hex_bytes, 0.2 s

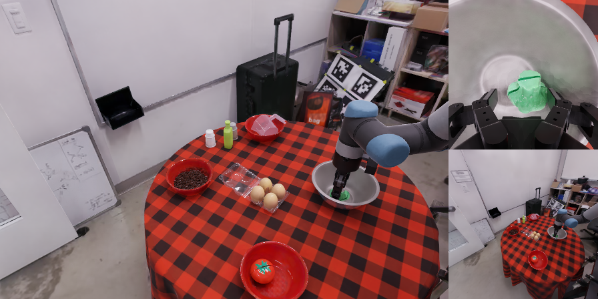R 328 677 627, -4 100 -7, -49 -9 -87, 68. Camera 712, -3 62 79, 100 4 0

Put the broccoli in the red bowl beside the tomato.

7FD7FE7F9800800800AB3
